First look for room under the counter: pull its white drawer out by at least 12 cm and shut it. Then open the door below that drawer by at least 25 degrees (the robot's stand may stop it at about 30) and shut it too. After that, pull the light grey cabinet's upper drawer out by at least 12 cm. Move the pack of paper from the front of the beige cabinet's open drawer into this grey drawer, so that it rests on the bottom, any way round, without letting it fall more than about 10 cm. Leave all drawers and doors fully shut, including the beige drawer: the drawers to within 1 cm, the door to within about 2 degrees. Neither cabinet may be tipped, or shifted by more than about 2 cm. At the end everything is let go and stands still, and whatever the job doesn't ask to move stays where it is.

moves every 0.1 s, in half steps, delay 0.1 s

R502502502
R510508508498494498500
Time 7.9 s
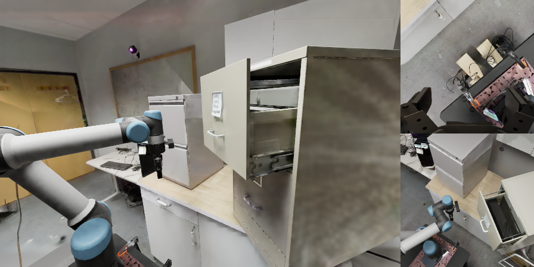C513 R445592433500600498524498403085

R520516519495486495500
R530526531492476491500
R537534542491470487500
R543546555489462486500
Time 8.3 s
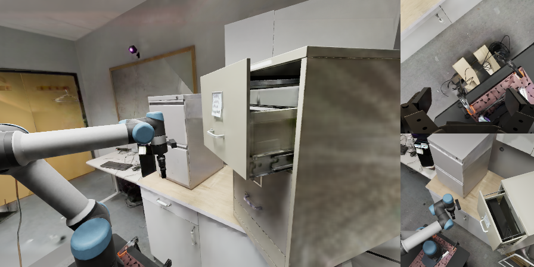C513 R450595437504600496533495406085

R543556565487456484500
R542568577484452483500
R536576589484448481500
R528584601484444479500
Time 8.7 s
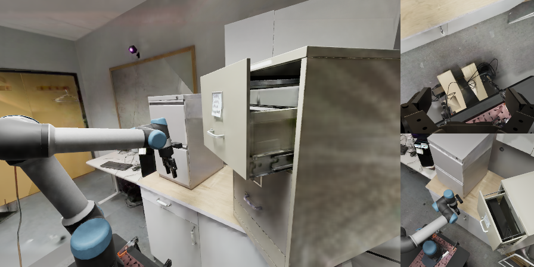C513 R458604449517598491555483418085

R517592609481440477500
R502598614479438474500
R486604615478438472500
R469608614478438472500
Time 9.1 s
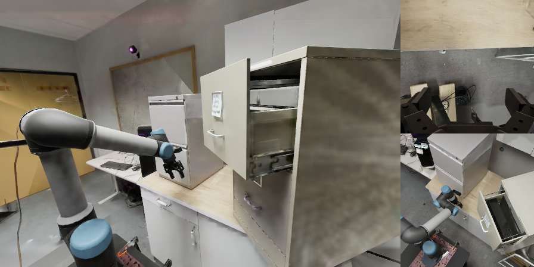C513 R461620469535593490577465446085

R452612609478438472500
R436614602478438470500
R420612591479440467500
R409608577479444467500
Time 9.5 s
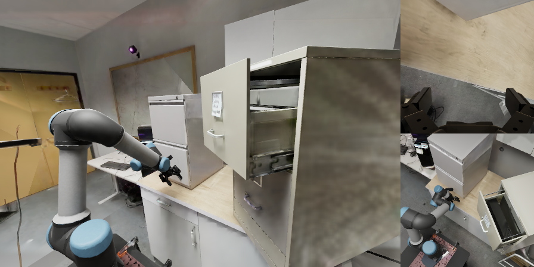C513 R453639490555583497582445483085

R398606563479446467500
R395600545479450467500
R391596527482452469500
R392586513484456469500
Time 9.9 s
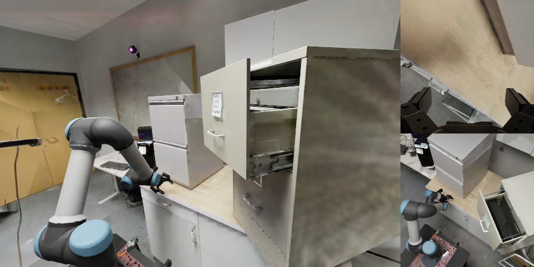C513 R435656501570570509569429515085

R396580498486460470500
R402570489486464472500
R413562480487470476500
R424552476490474478500
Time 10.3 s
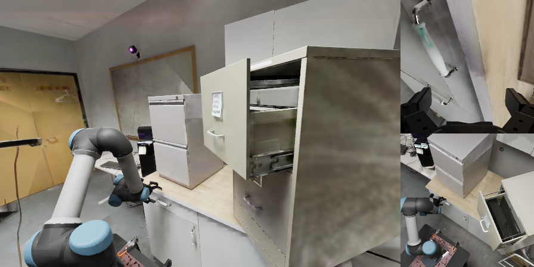C513 R417669502578558522549420536085

R438544473492478479500
R450536473493482483500
R463526477494486489500
R478516482495492493500
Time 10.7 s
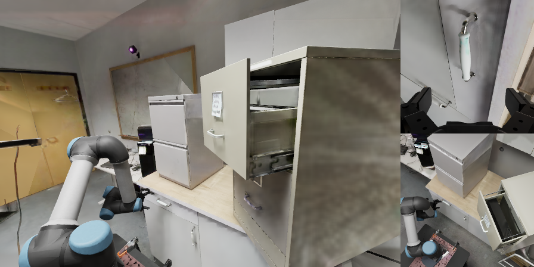C513 R406676499581550530534417544085

R490508490
R499506494
R499504496
R499504496
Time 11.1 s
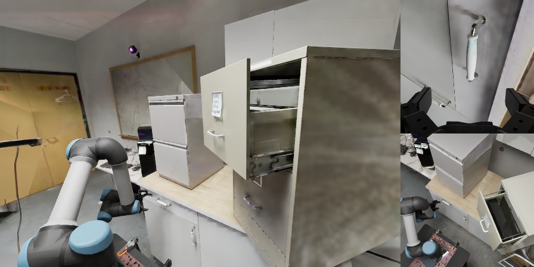C513 R404677497581549532531417546085

R499504496
R501502496
hold
hold
hold
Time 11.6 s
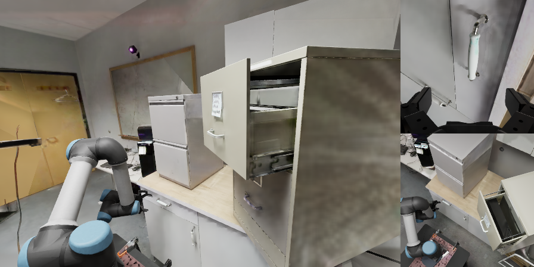C513 R404678497581549532531417547085

hold
R506506509500500500460
R514510518500500500460
R519516525500500500460
R519516525500500500461
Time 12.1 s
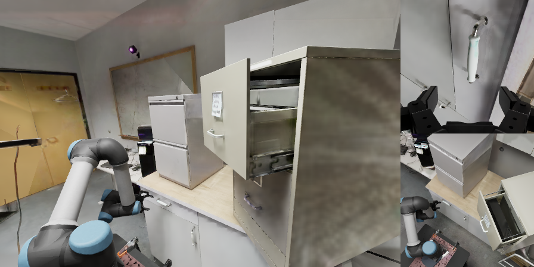C513 R405679499582548532531417547064

R519516525500500500475
R519516525500500502487
R519516525
R514514522
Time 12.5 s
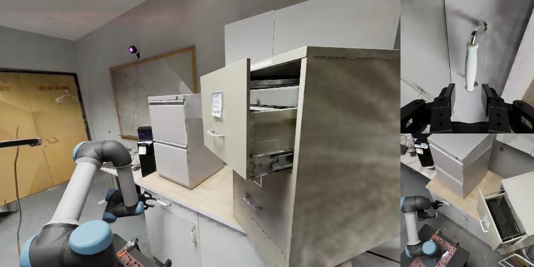C513 R409681503582549532531417547032

R516512519
R515512515
R517512515
R513512514
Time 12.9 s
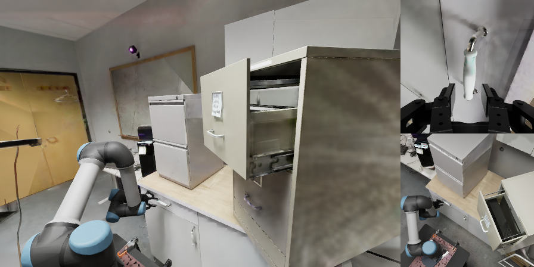C513 R412684506581549532531417547032

R513510514
R511510512
R510506508
R509506506
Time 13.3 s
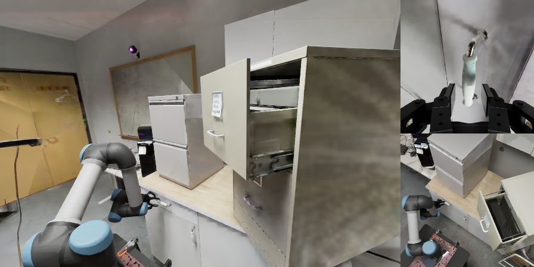C513 R414685508581549532531417547032

R509506506
R509508506
R507506507
R507506505
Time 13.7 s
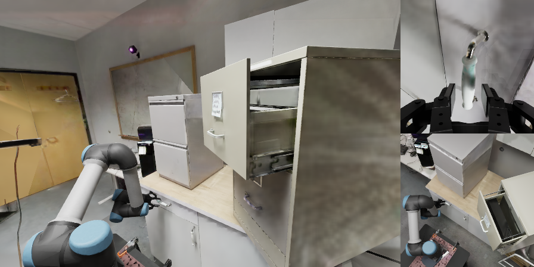C513 R415686509581549532531417547032

R507506505
R507506505
R507504505
R505504505
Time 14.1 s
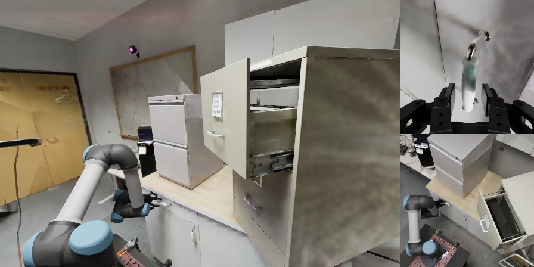C513 R416687509581549532531417547032

R505504503
R505504503
R507504503
R507504505
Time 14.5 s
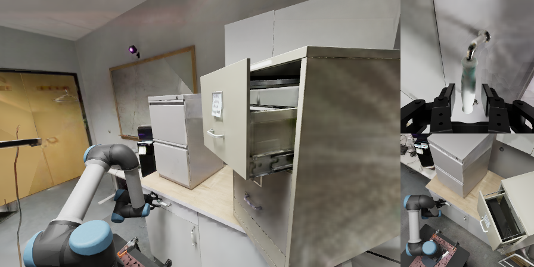C513 R417687509581549532531417547032

R505504505
R505504505
R505504503
R505504503
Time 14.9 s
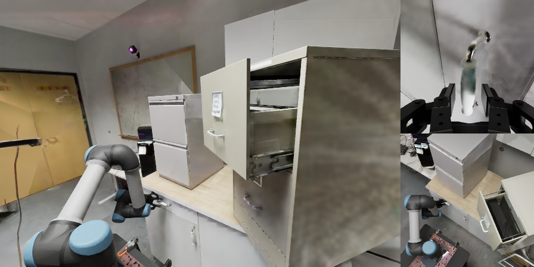C513 R418688510581549532531417547032

R505504503
R503504504
R503502504
hold
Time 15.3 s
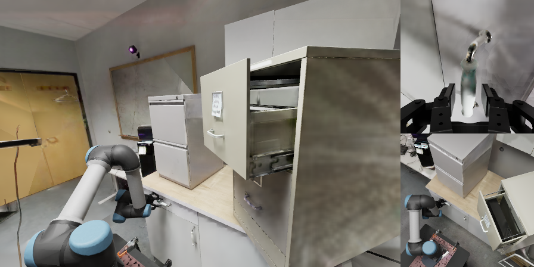C513 R419688510581549532531417547032

hold
R500502502502500500468
R500502500502500500468
R500502500500500500469
R500500500500500500482
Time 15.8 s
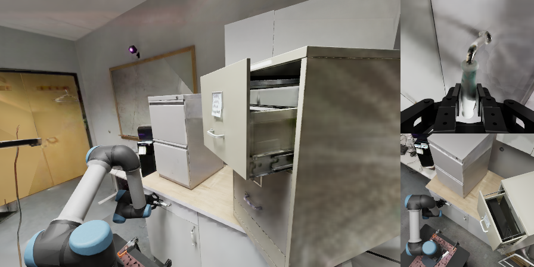C513 R419688510581548532531417546015

R500500500498500500488
R500498500500500500488
R500498500498500500488
hold
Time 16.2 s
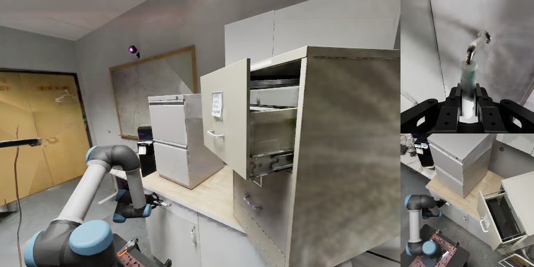C513 R419688510581549532531417546012

R500500500
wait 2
R497500496
R495500495
R491500487496500503490
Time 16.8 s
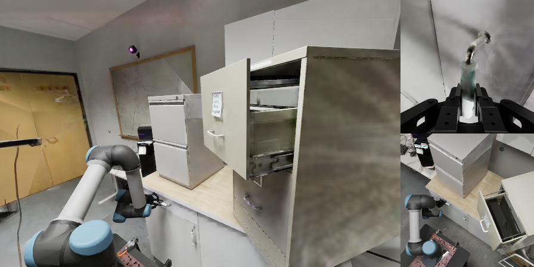C513 R419688510581549532531417547012

R486500482494500503490
R483500475491500506490
R481500473491500506490
R480500471493500503490
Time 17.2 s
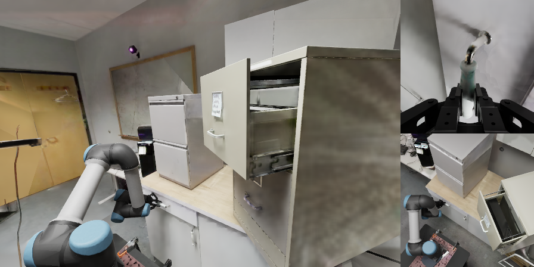C513 R417688507580552530534420549012

R480500471
R480500469
R481500473
R481500473
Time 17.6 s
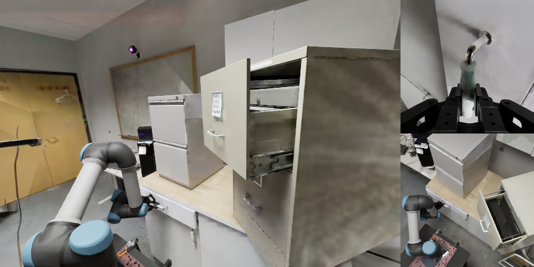C513 R413688503580553529534421551012

R481500473
R480500469
R481500473
R481500473
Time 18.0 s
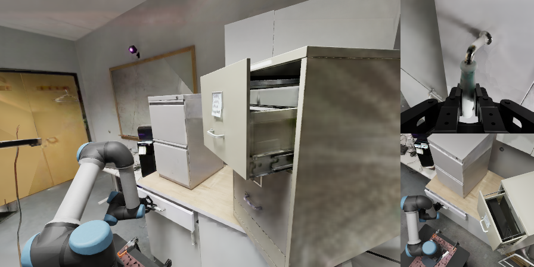C513 R410688498580553529534421551012

R481500473
R480500471
R481500473
R483500477
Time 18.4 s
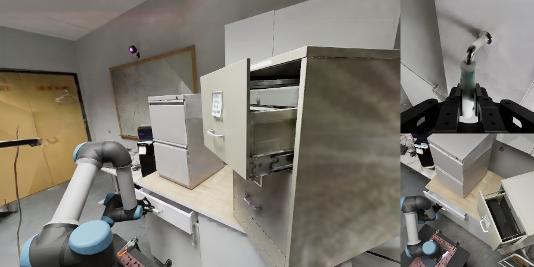C513 R407688494580553529534421551012

R484500479
R486500480
R486500480
R488500482
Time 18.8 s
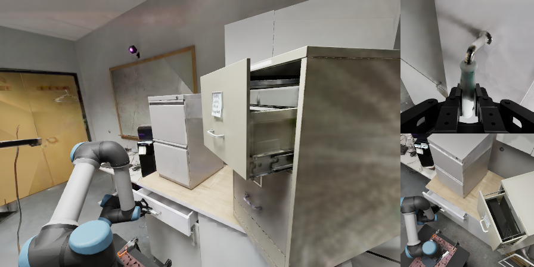C513 R405688490580553529534421551012

R489500484
R491500487
R492500489
R492500489
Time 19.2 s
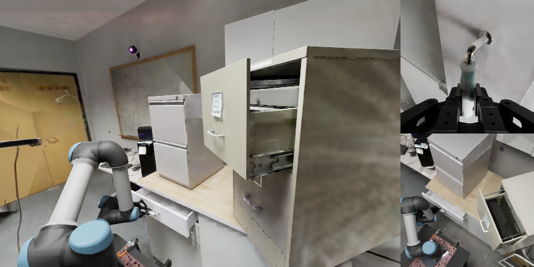C513 R403688488580553529534421551012

R491500487
R492500489
R492500489
R494500491
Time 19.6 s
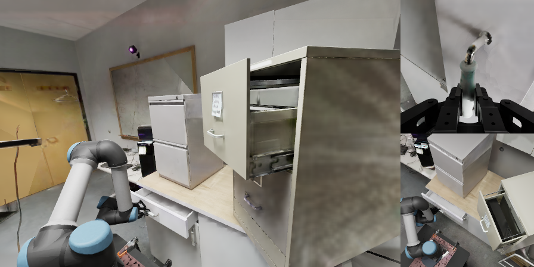C513 R402688487580553529534421551012

R494500491
R495500493
R495500493
R495500493
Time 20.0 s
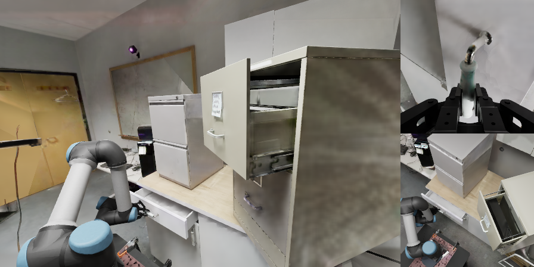C513 R401688486580553529534421551012

R495500493
R495500493
R495500493
R495500493
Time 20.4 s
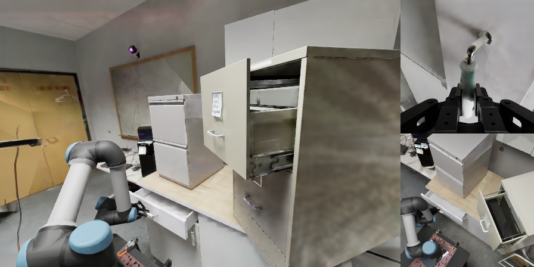C513 R401688485580553529534421551012

R495500493
R495500493
R495500493
R495500493
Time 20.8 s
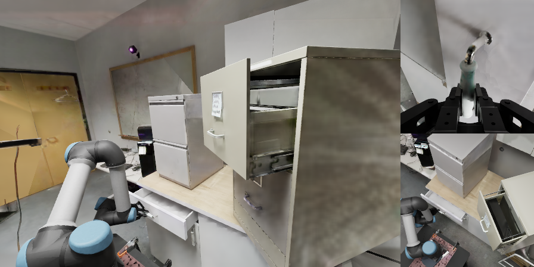C513 R400688484580553529534421551012

R497500494
R497500496
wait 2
R505500507
R512500518
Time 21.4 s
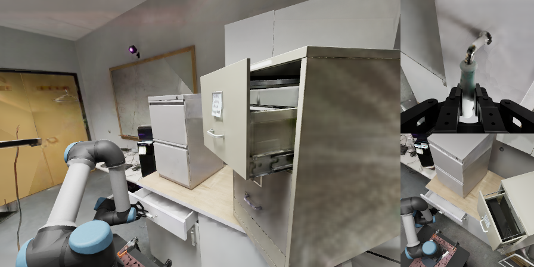C513 R400688484580553529534421551012

R517500525
R517500523
R517500525
R518500527
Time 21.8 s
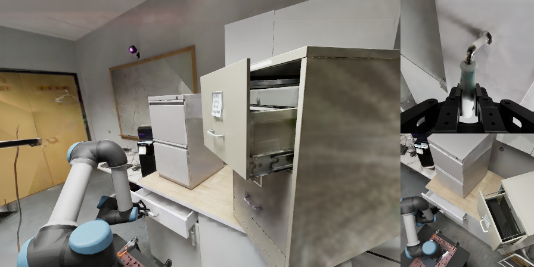C513 R402688487580553528534421551012

R520500529
R517500525
R517500525
R518500527
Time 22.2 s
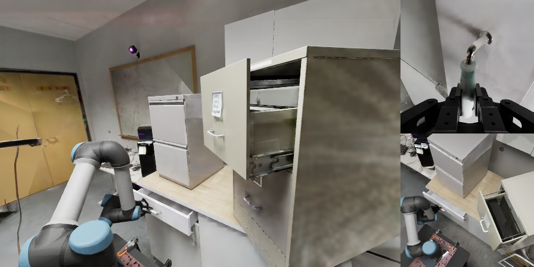C513 R406688492580553528534421551012

R520500529
R518500527
R517500525
R518500527
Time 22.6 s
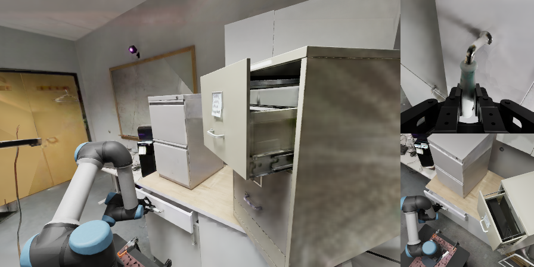C513 R409688496580553528534421551012

R520500529
R518500527
R517500523
R514500522
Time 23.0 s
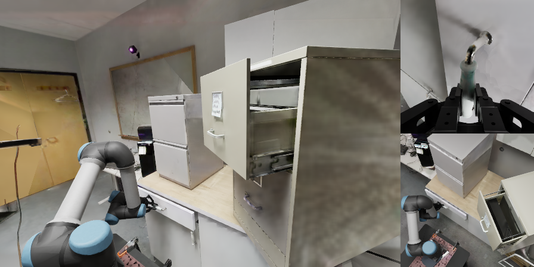C513 R412688501580553528534421551012

R514500520
R512500518
R511500516
R511500516
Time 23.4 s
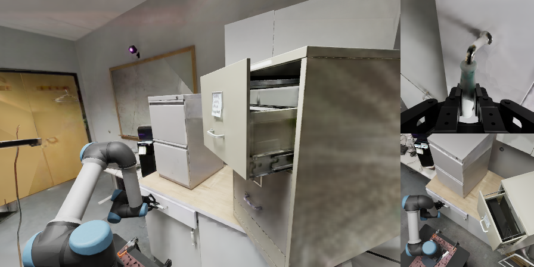C513 R414688504580553528534421551012

R509500513
R506500511
R506500509504500499490
R508500511
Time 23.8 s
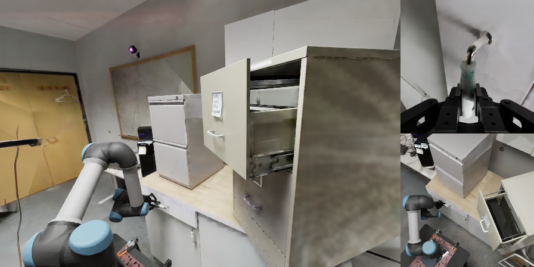C513 R415688506580553529534421551012

R508500511506500497490
R506500511
R506500509
R503500506
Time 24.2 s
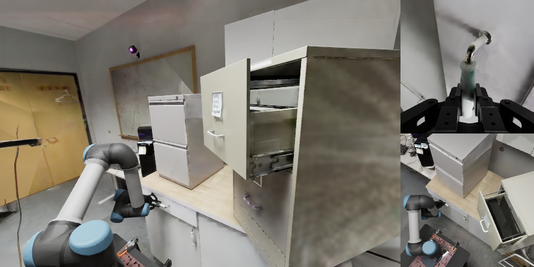C513 R417688507580552530533420549012

R503500506502500498490
R503500506
R505500507
R503500507502500500490
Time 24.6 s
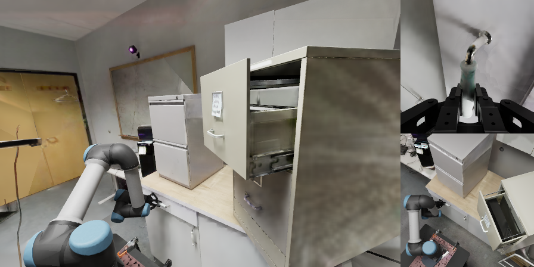C513 R417688508581551530533419549012

R505500507
R503500506504500499490
R503500506
R503500506
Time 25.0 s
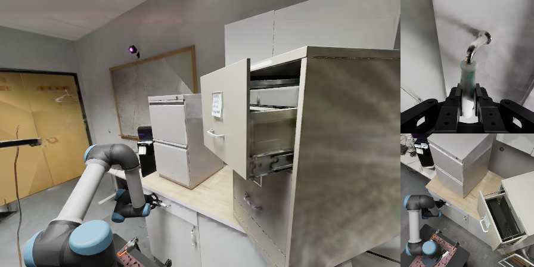C513 R418688509581550531532418548012

R505500507502500498490
R505500507
R505500507
R503500506502500498490
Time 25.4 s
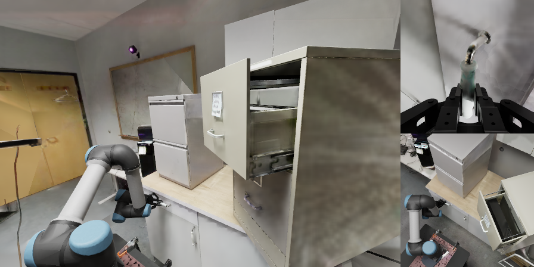C513 R418688510581549531532418547012

R503500504
hold
hold
hold
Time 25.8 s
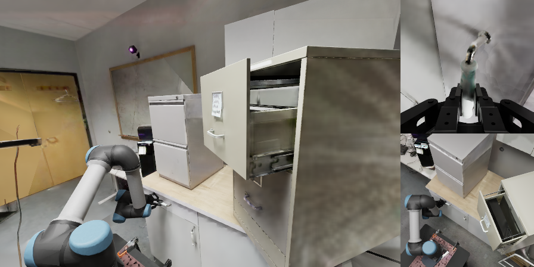C513 R419688510582549532531417547012

R500500500500500500524
R500500500500500500524
R500500500500500500524
R500500500500500500516
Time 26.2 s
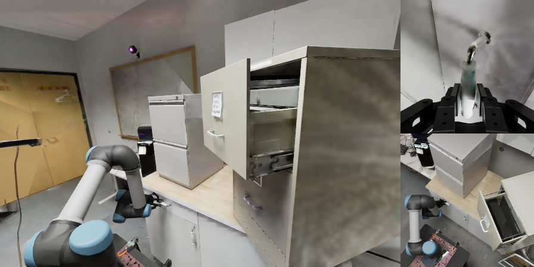C513 R419688510582548532531417547026

R500500500500500500505
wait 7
R491494496
R480488492
R474484491
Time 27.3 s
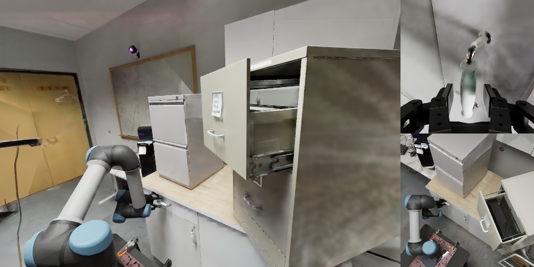C513 R418688510582549531531417547036

R479480486
R488478480
R491474475
R491474475
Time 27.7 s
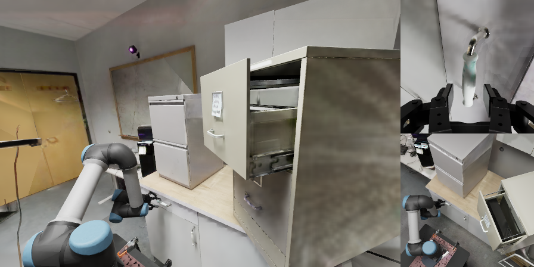C513 R415685507582549531531418547036

R491474475
R491474475
R491474475
R490474478
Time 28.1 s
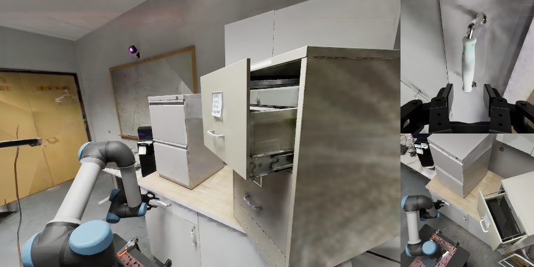C513 R414682502582549531531418547036

R491476477
R491474477
R491474475
R491474475
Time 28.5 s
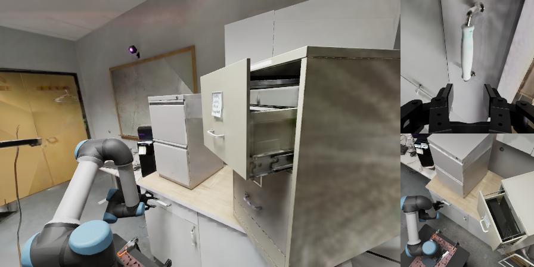C513 R412678498582549531531418547036

R491474475
R491474475
R491474475
R491476475
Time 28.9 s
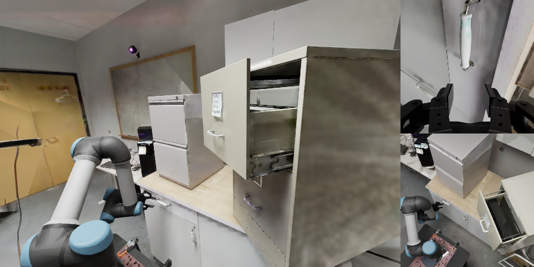C513 R411674493582549531531417547036

R495482485
R497490493
R498496500
R498496500
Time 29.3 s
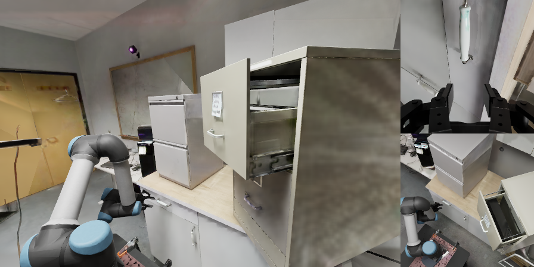C513 R410672491582549531531417547036

R498496500
R498496500
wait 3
R502500500
R506504499496498501500
R514510497492498502500
R522516496484496501500
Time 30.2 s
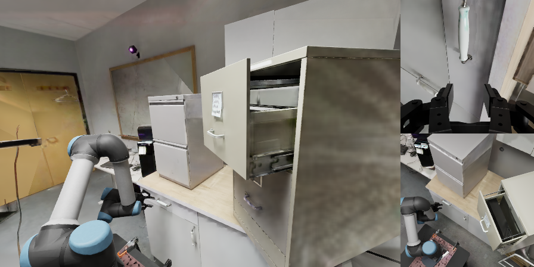C513 R411672491581549531531418548036

R530522496480494502500
R536528495474490503500
R541532492472490503500
R545536489466488505500
